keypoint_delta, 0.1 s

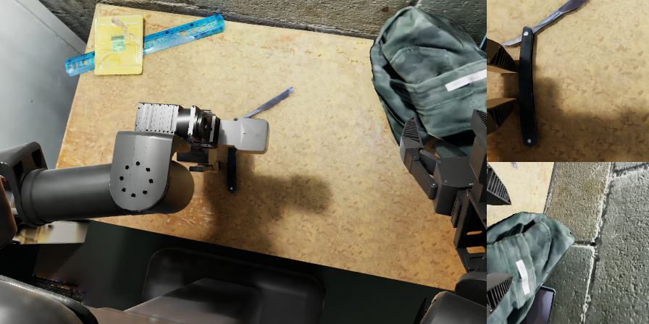R 191 638 160, -5 57 82, 100 -2 8, 75. L -154 840 159, 9 100 0, -12 1 -99, 30. Camera 855, -12 98 16, 99 13 0

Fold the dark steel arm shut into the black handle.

R483507510537502501454503497 L490496499517498499517498499
